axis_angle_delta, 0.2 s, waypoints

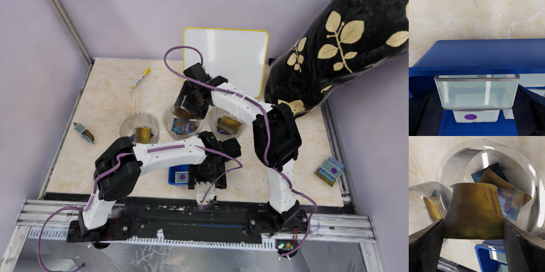R 401 4 122, 43 35 -83, -24 -84 -48, 68. L 175 -66 45, -10 3 -100, 3 100 2, 74. Camera -123 -47 864, 49 -2 -87, -5 -100 0

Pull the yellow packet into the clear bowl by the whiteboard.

right gripper: 6.7
left gripper: 3.9
